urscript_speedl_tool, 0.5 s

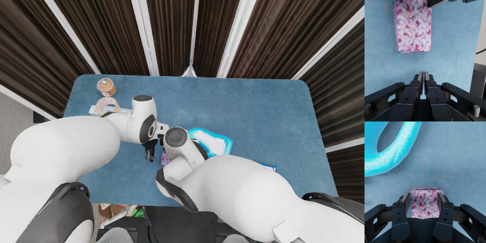R -14 830 142, 0 100 -1, 0 -1 -100, 45. L -135 826 135, 0 86 -51, 0 -51 -86, 4. Camera 870, 1 93 36, 100 -1 0

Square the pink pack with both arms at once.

speedl(in_tool([0.019, -0.003, 0.037, 0.01, 0.00, 0.00]), a=5) # right
rq_move(171) # right
speedl(in_tool([0.011, -0.004, 0.009, 0.00, 0.00, 0.00]), a=5) # left
rq_move(243) # left
